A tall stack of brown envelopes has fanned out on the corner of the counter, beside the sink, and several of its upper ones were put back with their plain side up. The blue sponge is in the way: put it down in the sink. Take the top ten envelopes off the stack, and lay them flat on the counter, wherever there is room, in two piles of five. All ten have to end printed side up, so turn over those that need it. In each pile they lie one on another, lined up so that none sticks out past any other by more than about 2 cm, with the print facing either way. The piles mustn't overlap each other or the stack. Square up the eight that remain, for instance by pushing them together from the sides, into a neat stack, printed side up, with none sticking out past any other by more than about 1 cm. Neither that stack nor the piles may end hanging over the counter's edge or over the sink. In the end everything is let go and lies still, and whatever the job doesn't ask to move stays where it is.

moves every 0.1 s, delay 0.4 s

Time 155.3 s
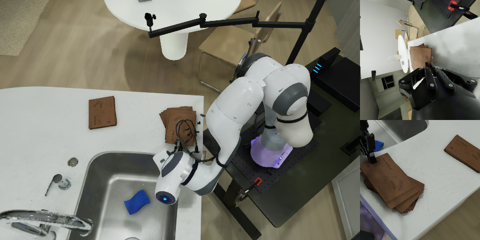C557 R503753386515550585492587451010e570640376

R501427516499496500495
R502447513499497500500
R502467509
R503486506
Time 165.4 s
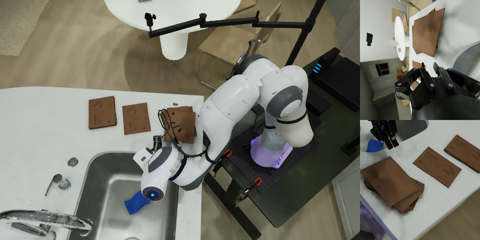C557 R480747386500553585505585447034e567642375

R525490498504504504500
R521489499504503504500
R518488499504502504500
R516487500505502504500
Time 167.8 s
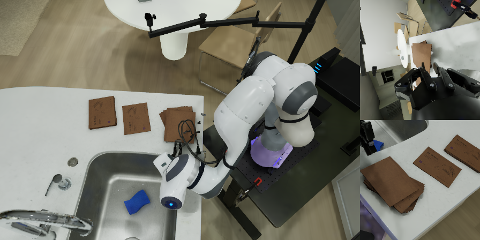C557 R501747381507550586496587450034e574639375

R499502499
R499502499
R499502499
R499502499
R498502499
R498501499
R498501499
R498500499
R498500499
hold
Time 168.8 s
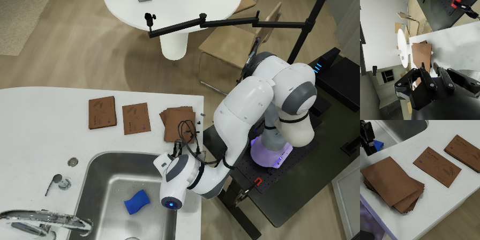C557 R501747381507550587496587450034e574639374

hold
hold
hold
hold
R504511506
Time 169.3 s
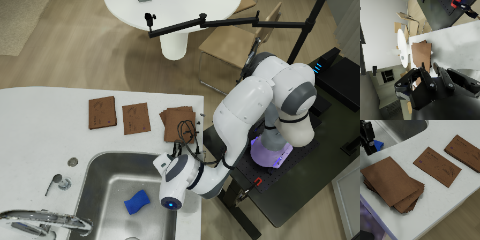C557 R500747381507550586496587450034e573639374

R508522512
R509524517
R509522521
R507513522
R505505520
R504500519
R504498518
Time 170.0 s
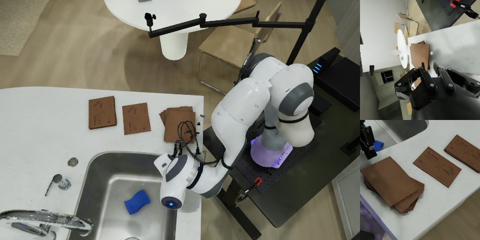C557 R501752383508550586497587450034e572640374

R505498515
R506497511
R506497506498498501478
R506496503498498501478
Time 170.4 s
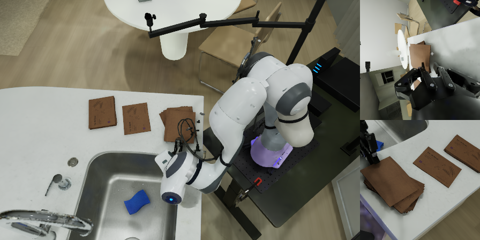C557 R502754388508549587497587451034e571640375

R505493501499498501469
R505489501499498501479
R505477502499498500488
R506466503499498500490
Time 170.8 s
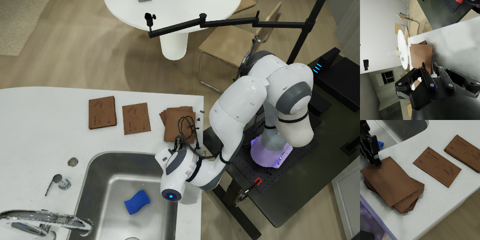C557 R502754390508549587496587451026e571640376

R507450507499498500490
R508438510499499499490
R510429514499499499491
R512425517498499499493
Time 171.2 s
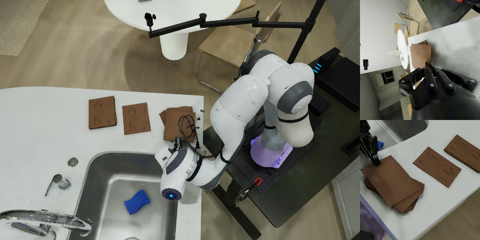C557 R501753390508549587496587451010e573639377

R513445514498500499494
R513466510498500498494
R514486506
R514498504499501497494
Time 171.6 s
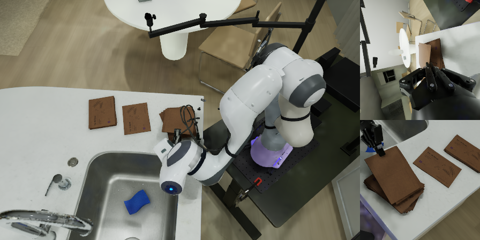C557 R500737392506549587495587452006e581635379

R514501504499501497494
R513500503499501497494
R511499502
R508497501
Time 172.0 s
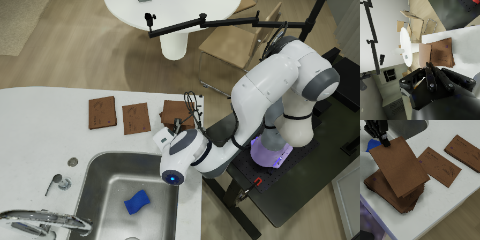C557 R500725394505550587495587451006e589632382

R505497501
R502497501
hold
hold
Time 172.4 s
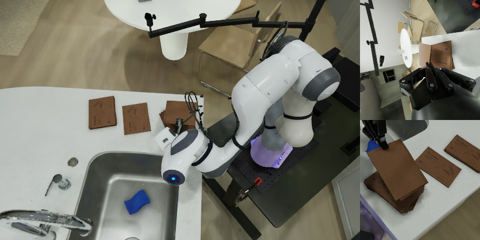C557 R502726395506549587497587451006e590632383

hold
R499502499
R499502499
R499502499
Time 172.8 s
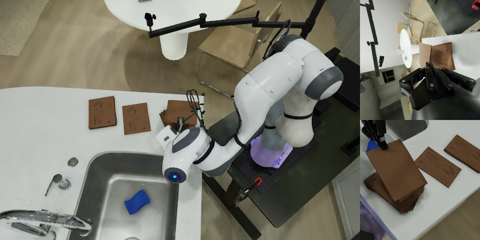C557 R503725396507550586497587450006e591631383

R498501498
R498501498
R498501498
R498501498
R499501499500493501494
R500501500500485501494
R501506501500484501494
R504508505501485502494
R503511506501489502494
R501514505501492502494
R498516504501495502494
R496518503501496503494
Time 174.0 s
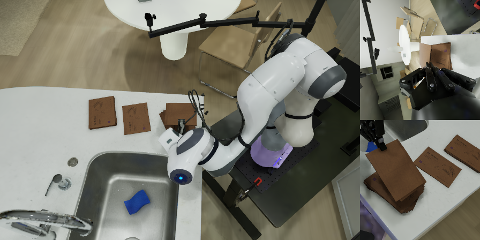C557 R504728395501551586501586449006e593631384

R495520503502497503494
R493522503502497503494
R493525502502498503494
R492526501501498503494
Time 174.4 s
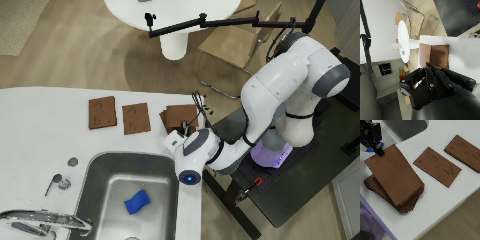C557 R506733395496551586505586449006e595630384

R493527499501498503494
R493525499501498503494
R493523498501498503494
R494523497500497502494
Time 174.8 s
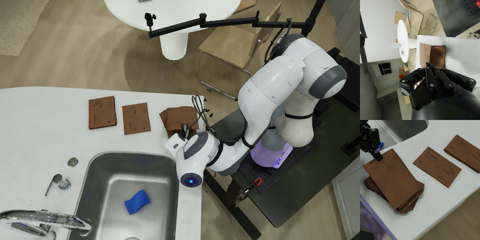C557 R506738395496551586505586449006e593631384

R494520496500497502494
R494519496499497502494
R494520497499498502494
R495521497
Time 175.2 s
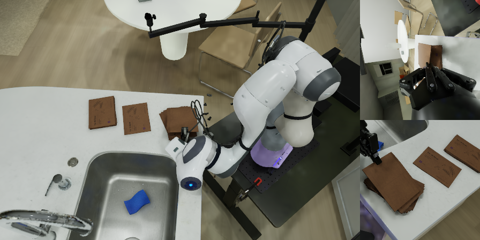C557 R506743395496550587504587450006e589632382

R495522497
R495521497
R494519497
R494516498
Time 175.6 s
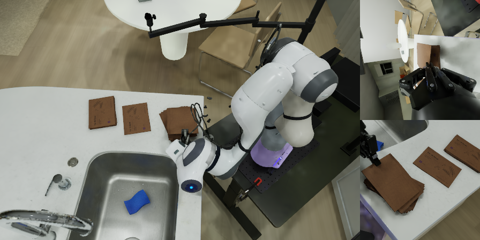C557 R506745395495549587504587451007e587632381

R494514498498498501493
R494513498498498501493
R494512498498498501493
R494512498498498501493
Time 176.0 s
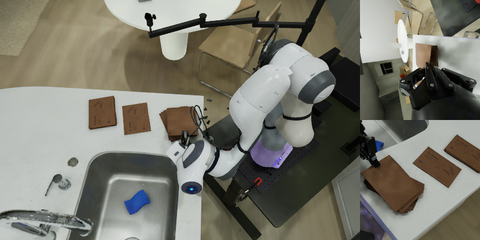C557 R506747394495549587504587451007e586633381

R494511498
R495508499
R496504500
R498500501
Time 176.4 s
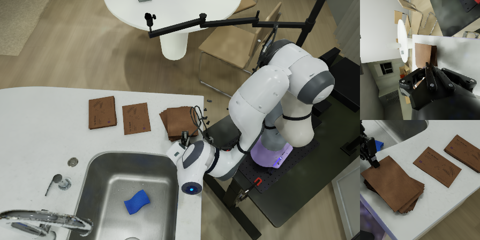C557 R506748394495549587504587451008e585633380

R499498501
R500497501
R500497500
R501497500
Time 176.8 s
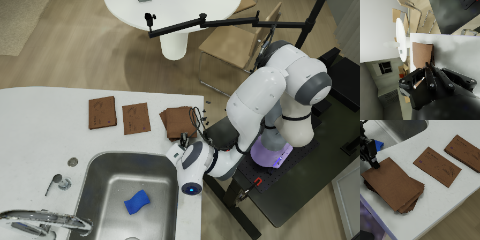C557 R505751394493550586504586450009e584634380

R501497500
R501497500
R501497500
R501497500
R501497500
R501497500501500500514
R501497500501500500507
R501497497501500500507
R501497495
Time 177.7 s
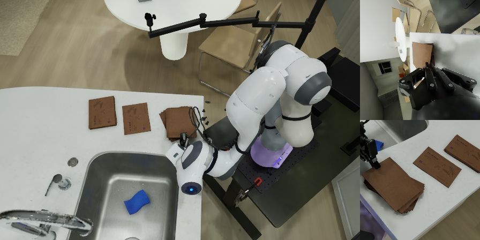C557 R505751394493551586504586450009e583634380

R502494487
R503491479
R504475473
R506460470
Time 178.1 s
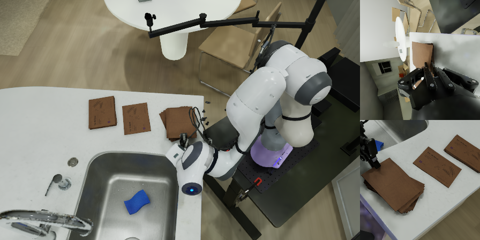C557 R505751393492551586505586450016e584634380

R506465492495503499500
R505475515488503497500
R506486530486503496500
R506495542482503496492
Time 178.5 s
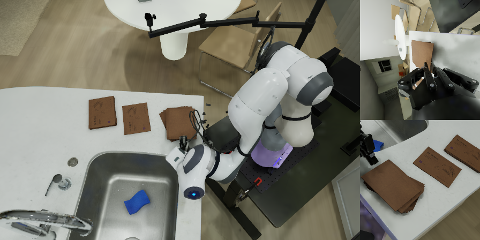C557 R504749388490551586504586450016e585633380

R508500547479502496492
R509501540481501496494
R510501541480501497500
R509501540479501497500
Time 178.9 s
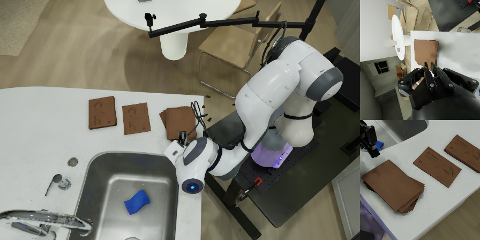C557 R502742389491557581504582443015e592631383

R509502534480501497500
R508503537479500497493
R507503539478500497493
R506504534481500497495
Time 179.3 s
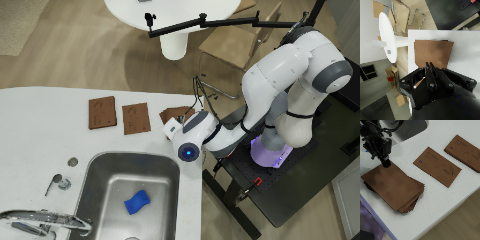C557 R502742403493571570505570429008e601629389

R505504536480501497500
R504505537479500497500
R503505532480500498500
R502505536480500498498
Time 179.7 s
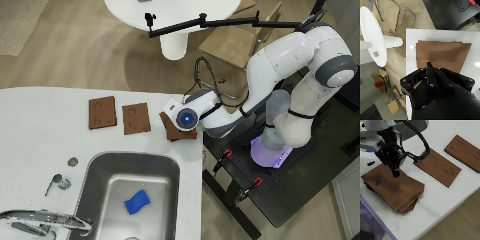C557 R502743415495583555506555417001e609629394

R500504535480500498498
R498503533481500498498
R497502523487500498498
R495503520489500498498
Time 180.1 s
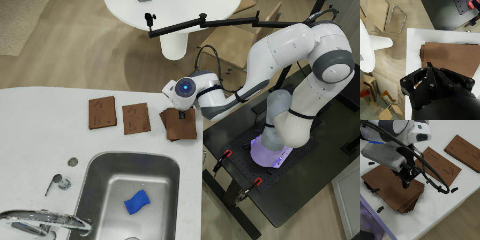C557 R503744427496592539507539408001e611629398

R494505516490500497498
R493506516490500497498
R493505517492501497498
R493505515493501498498
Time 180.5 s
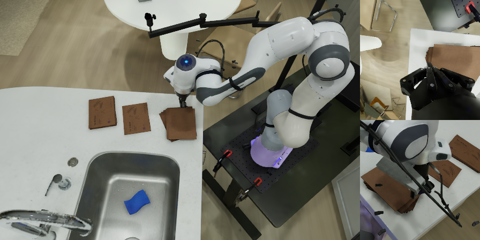C557 R504744436497597523507523403001e612630401

R494504512494501498498
R495504511494500498498
R495504510494500497498
R495504511494500497498
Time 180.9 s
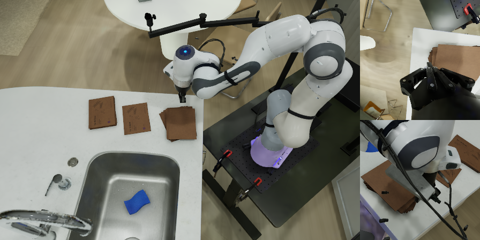C557 R503745441497599515507515401001e610630402

R495503508495500497498
R496503505496501497498
R497502501497501497498
R497502499497501497498
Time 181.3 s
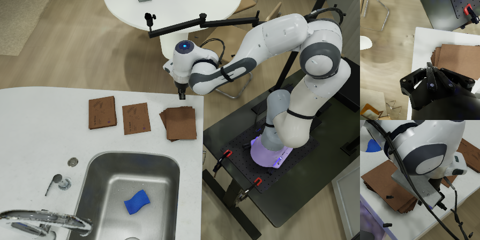C557 R503745444497599511508511401001e608630402

R498502499497500497498
R498501499497500497498
R498501500498500497498
hold
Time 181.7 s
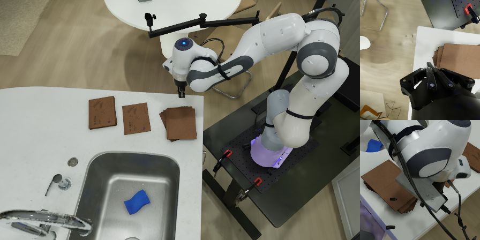C557 R502746445497600509507509401001e606630403

hold
hold
hold
hold
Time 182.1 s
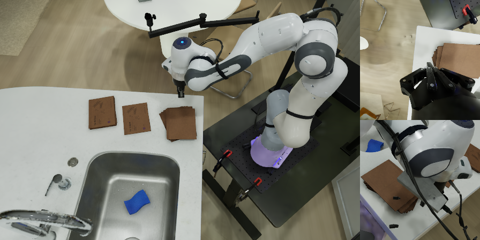C557 R502746445499600507507507401001e604630403

hold
hold
hold
hold
